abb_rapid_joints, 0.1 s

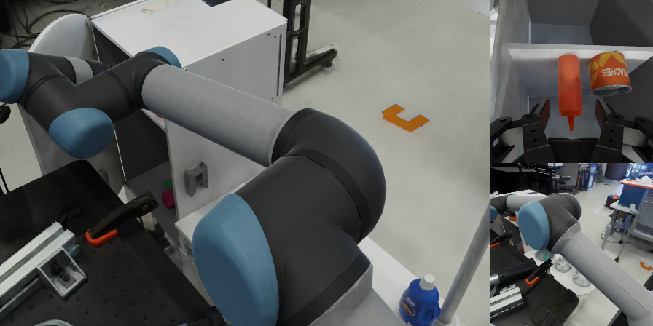R joints -170 -25 36 -113 -145 -97, 896 88 312, 26 -79 -56, 97 24 11, 51. Camera 118 403 914, 58 -41 -70, -58 -81 0
MoveAbsJ [-170.1,-24.5,35.5,-112.8,-145.0,-96.8], vmax, fine, tool0;
g_MoveTo 51.2;

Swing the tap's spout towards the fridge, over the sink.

MoveAbsJ [-169.2,-28.2,42.0,-119.6,-143.4,-101.7], vmax, fine, tool0;
g_MoveTo 51.1;
